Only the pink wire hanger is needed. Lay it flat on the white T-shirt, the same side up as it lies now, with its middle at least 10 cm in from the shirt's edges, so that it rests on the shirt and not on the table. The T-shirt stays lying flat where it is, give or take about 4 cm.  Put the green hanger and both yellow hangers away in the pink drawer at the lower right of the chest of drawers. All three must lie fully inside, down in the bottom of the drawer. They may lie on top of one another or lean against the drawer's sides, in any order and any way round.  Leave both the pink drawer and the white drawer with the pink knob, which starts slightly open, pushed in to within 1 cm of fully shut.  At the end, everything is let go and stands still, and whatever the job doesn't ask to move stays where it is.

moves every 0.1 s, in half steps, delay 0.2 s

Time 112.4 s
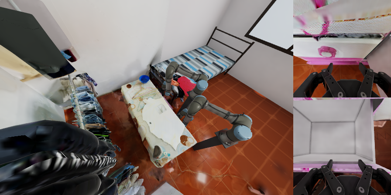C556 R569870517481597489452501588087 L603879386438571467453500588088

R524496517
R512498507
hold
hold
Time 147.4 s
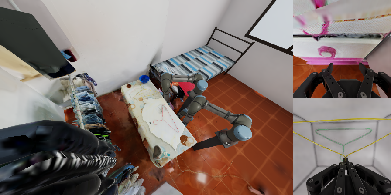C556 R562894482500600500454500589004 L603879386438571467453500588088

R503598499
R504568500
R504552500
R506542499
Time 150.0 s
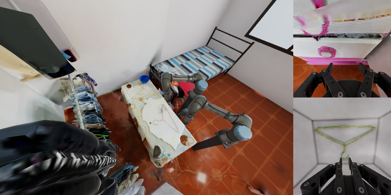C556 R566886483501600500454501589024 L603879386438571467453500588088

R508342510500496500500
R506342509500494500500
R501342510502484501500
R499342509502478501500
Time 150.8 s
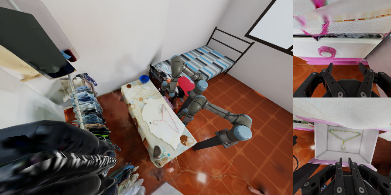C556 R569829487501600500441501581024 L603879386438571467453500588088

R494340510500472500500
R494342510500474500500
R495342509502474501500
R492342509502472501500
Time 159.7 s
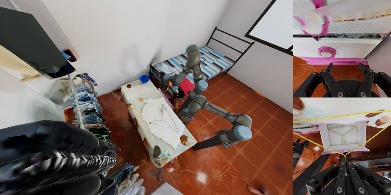C556 R577803490509599505461499592003 L603879386438571467453500588088

R495630497505500489497
R498630499506500490497
R497630498507500488497
R497632498506500490497
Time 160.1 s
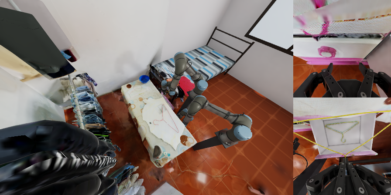C556 R576828489515599507461499592003 L603879386438571467453500588088

R488622493502500492496
R486614489
R466592479495500509496
R456578473491500518496
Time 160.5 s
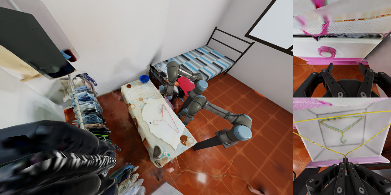C556 R574850489520597510461498592003 L603879386438571467453500588088

R453578473488500523496
R462588479489498521497
R478606486490498517497
R488616493491500515497
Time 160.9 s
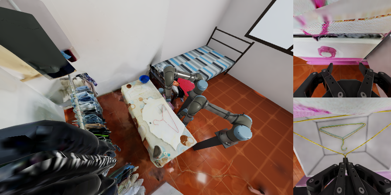C556 R567865484510599505461499592003 L603879386438571467453500588088

R498628496494500510496
R498630496496500507497
R499634497
R501634498
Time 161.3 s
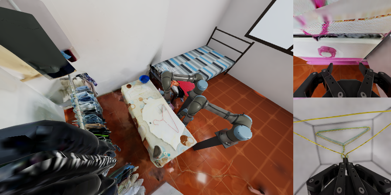C556 R564886483500600500461500592003 L603879386438571467453500588088

R503616499
R506596499
R506568499
R506554499
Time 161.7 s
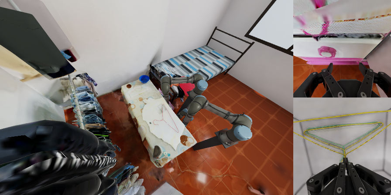C556 R563909482500600499460500592003 L603879386438571467453500588088

R503544499
R503542499
R506530499501500498521
R506516499501500498521
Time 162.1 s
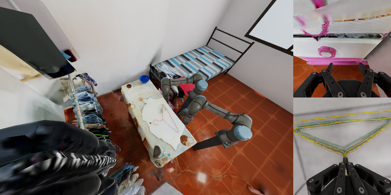C556 R563918482500600499460500592003 L603879386438571467453500588088

R506506499501500498521
R504504500500500500509
R504504500
R504502500
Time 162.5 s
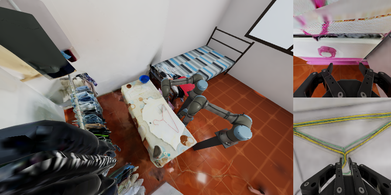C556 R563921482500600500461500592024 L603879386438571467453500588088

R503502499
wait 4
R500474500
R499448502
R496412510
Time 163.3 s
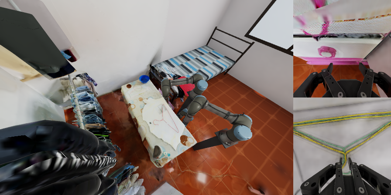C556 R564921482500600500461500592024 L603879386438571467453500588088

R491400518500498504500
R491374530499496506500
R490360536499494506500
R492346540497494505500
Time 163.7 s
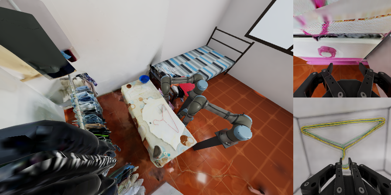C556 R564906484499600499460500592024 L603879386438571467453500588088

R492348540497494505500
R492348540497494505500
R492348540499494506500
R507354546498494508500
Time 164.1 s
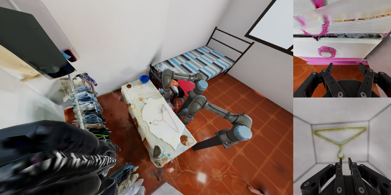C556 R563879491497600498456501590024 L603879386438571467453500588088

R521360553498494508500
R566406569496496510500
R597448579494498513500
R626488585492500514500
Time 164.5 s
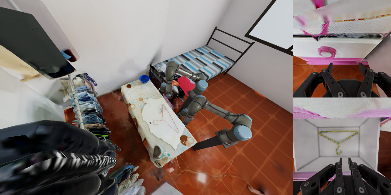C556 R566854500492600496453500588024 L603879386438571467453500588088

R628498581493500512500
R611536568495500509500
R592570557496500510500
R544598527
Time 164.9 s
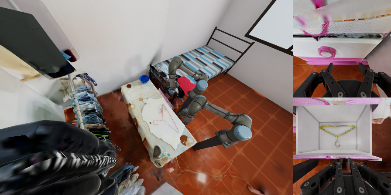C556 R587851515485598492453500588024 L603879386438571467453500588088

R514602508
R480574490
R475544487
R467512482
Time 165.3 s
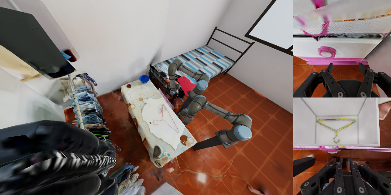C556 R595867519482598490453500588024 L603879386438571467453500588088

R462506481
R460500480
R460500480
R452498475497500505500
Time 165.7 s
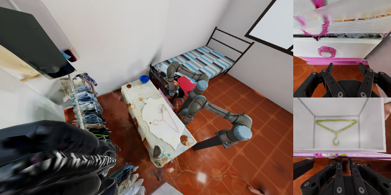C556 R589871516482598490453500588024 L603879386438571467453500588088

R442498472494500510500
R421498461490500517500
R407498452490500520500
R397498446489500521500
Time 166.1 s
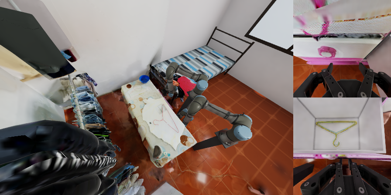C556 R580871512478597488453500588024 L603879386438571467453500588088

R397498446489500521500
R399498447487500525500
R400498448486500527500
R403498447484500530500
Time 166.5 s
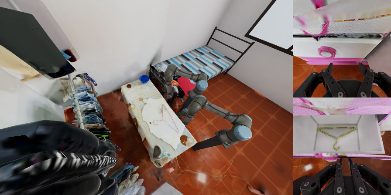C556 R562871502466592481453500588024 L603879386438571467453500588088

R403496447483500532500
R421496456485500528500
R437496466488500523500
R454498476493500515500
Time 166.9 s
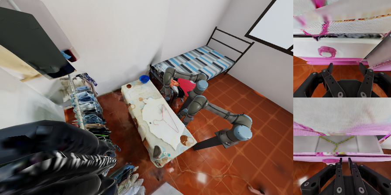C556 R545870493449582473453500588024 L603879386438571467453500588088

R457498478496500510500
R465498481
R468498483498500503500
R477500488
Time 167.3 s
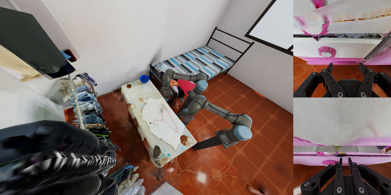C556 R536870488442576469453500588024 L603879386438571467453500588088

R484500492
R488500493
R488500493
R491498495
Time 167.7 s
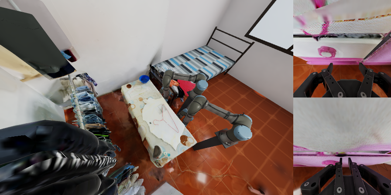C556 R532870486441575469453500588024 L603879386438571467453500588088

R497498498
hold
hold
hold
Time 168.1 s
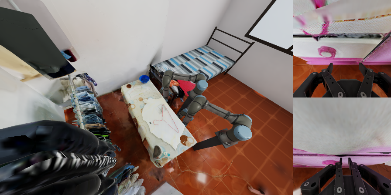C556 R531870485441575469453500588024 L603879386438571467453500588088

R515478509500500500520
R533456518500500500520
R550430529500500500540
R556422532500500500534
R549426530502500501540
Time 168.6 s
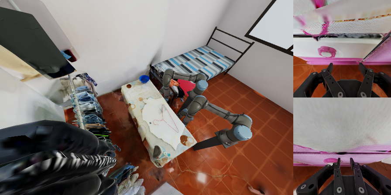C556 R535865487442575468453500588040 L603879386438571467453500588088

R543440526502500501534
R522466514502500501522
R510484506499500502509
R497498501
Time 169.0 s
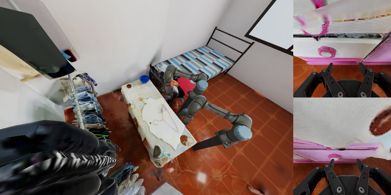C556 R544854492442575469453500588083 L603879386438571467453500588088

hold
hold
hold
hold
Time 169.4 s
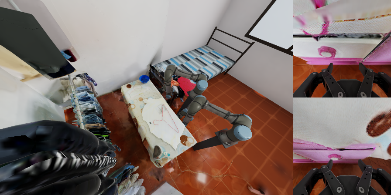C556 R544852492441574469453500588087 L603879386438571467453500588088

hold
hold
hold
hold
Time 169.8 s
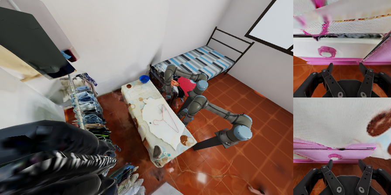C556 R544852492441574469453500588087 L603879386438571467453500588088

hold
hold
hold
hold
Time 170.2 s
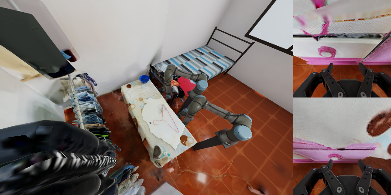C556 R544853492441574469453500588087 L603879386438571467453500588088

hold
hold
hold
hold
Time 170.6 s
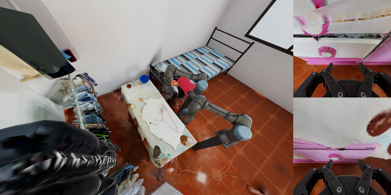C556 R544853492441574469453500588087 L603879386438571467453500588088

done
